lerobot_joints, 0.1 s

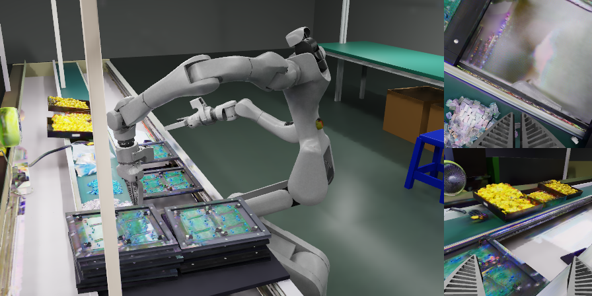R joints -78 0 1 -125 0 -46 -1, 512 -250 108, 94 -4 -33, -4 -100 2, 118. L joints -53 67 155 -82 -14 -20 -59, 305 443 31, -4 -10 -99, -92 38 -1, 7. Base. Camera -537 1757 806, 34 -87 -34, -93 -36 0
{"right_j1.pos": -77.9, "right_j2.pos": -0.2, "right_j3.pos": 0.9, "right_j4.pos": -124.5, "right_j5.pos": -0.4, "right_j6.pos": -45.8, "right_j7.pos": -1.2, "right_grip.pos": 98, "left_j1.pos": -52.9, "left_j2.pos": 67.1, "left_j3.pos": 155.2, "left_j4.pos": -82.2, "left_j5.pos": -14.3, "left_j6.pos": -20.5, "left_j7.pos": -58.7, "left_grip.pos": 6, "forward.pos": 0.0, "left.pos": 0.0, "turn_left.pos": 0.0}

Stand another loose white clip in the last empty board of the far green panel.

{"right_j1.pos": -77.9, "right_j2.pos": -0.2, "right_j3.pos": 0.9, "right_j4.pos": -124.5, "right_j5.pos": -0.4, "right_j6.pos": -45.8, "right_j7.pos": -1.2, "right_grip.pos": 98, "left_j1.pos": -53.2, "left_j2.pos": 67.2, "left_j3.pos": 155.2, "left_j4.pos": -82.3, "left_j5.pos": -14.3, "left_j6.pos": -20.2, "left_j7.pos": -58.9, "left_grip.pos": 0, "forward.pos": 0.0, "left.pos": 0.0, "turn_left.pos": 0.0}
